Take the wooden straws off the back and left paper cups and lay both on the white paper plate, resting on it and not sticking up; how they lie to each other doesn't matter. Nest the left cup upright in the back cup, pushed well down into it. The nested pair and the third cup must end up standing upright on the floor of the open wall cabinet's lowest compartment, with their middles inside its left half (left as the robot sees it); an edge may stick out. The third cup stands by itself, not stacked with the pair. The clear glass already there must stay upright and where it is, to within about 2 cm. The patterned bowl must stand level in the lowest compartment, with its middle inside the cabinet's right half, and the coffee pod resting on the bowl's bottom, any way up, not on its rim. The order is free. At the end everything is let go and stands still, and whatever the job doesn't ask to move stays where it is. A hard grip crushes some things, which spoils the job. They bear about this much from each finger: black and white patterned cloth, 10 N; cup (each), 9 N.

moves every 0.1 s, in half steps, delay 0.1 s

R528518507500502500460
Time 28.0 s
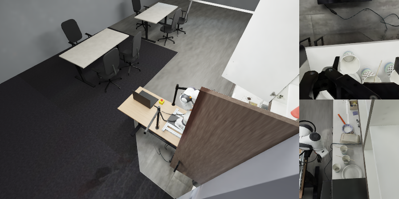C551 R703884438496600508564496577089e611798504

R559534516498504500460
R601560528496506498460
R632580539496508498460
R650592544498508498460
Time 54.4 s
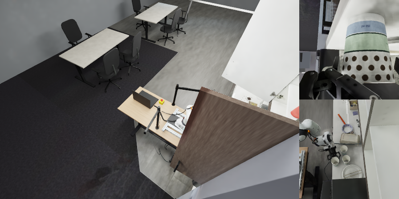C551 R730955432472550418595500467089e689818484

hold
hold
hold
hold
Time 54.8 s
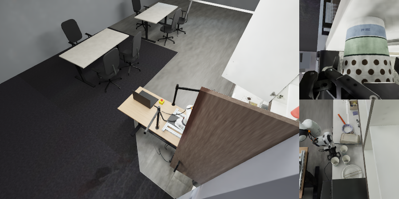C551 R730956432472550418595500467089e689819484

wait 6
R496496500
R494496500
R494496500
R494496500
R494496500
R494496500
R494496500500500500493
R494496500500500500493
R494496500500500500495
R496496500
R498496500
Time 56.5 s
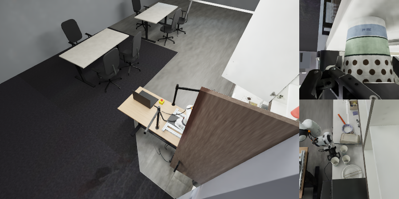C551 R729956432472550418595500467082e689819484

R498496500
hold
hold
hold
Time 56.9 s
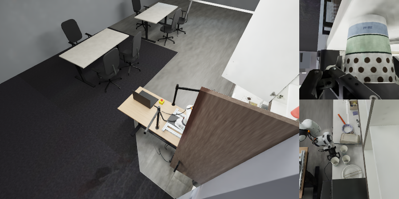C551 R729956432472550418595500467081e689818484

hold
R498488502
R496474504
R494458506
R492446506
R490418506e441450520
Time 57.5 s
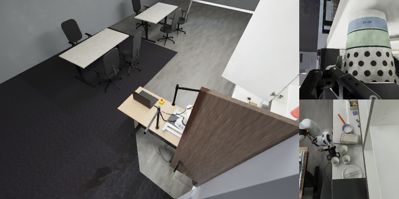C551 R729953432472550418594499467081e686816485

R492392506e423440521
R494364506
R494348508
R492358506
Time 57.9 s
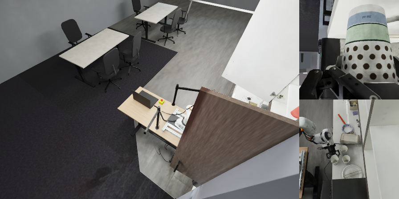C551 R729939432472550418594498467081e677809486

R488374504
R488418504
R488456504
R490484504500498506500
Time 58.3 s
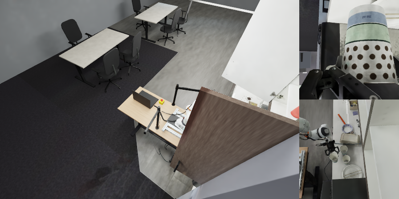C551 R729922432473551418594497467081e665801488

R492496504500498506500
R496498504500500506500
R502496504
R502494504
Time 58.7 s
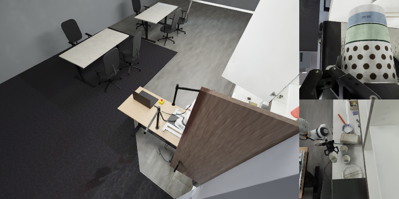C551 R727921432473551418595498467081e663800488

R504494502
R506496500
R506496498
R504498498
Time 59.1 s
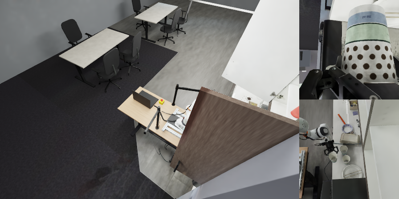C551 R727921433472550418595500468081e663800488

hold
hold
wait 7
R512470504500490500500
R524438509500482500500
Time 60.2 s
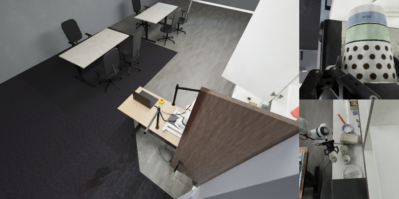C551 R728920433472550418595500467081e662800488

R541388516498468500500
R551346520498458498500
R553320522498452496500
R547310524498448496500
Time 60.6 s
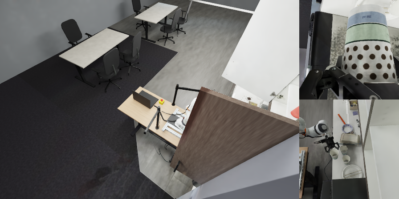C551 R735908435482551416598501480081e654798489

R541310524498448498500
R537318526498446498500
R541326526498446498500
R543330526496446496500
